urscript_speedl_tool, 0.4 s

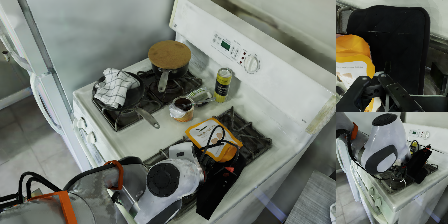R 114 788 399, 37 82 44, -54 57 -61, 58. Camera 863, 0 77 64, 100 0 0

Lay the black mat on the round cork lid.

speedl(in_tool([-0.004, -0.009, 0.032, 0.01, -0.01, -0.01]), a=5)
rq_move(79)
